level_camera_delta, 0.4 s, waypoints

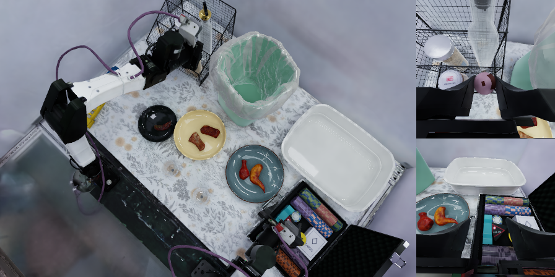R 261 874 -42, 71 16 69, 71 -11 -70, 91. L -47 794 512, 51 47 72, 82 -1 -57, 44. Camera 963, 0 97 24, 100 0 0

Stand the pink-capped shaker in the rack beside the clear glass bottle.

R500500500500500500500 L504526503497500503484
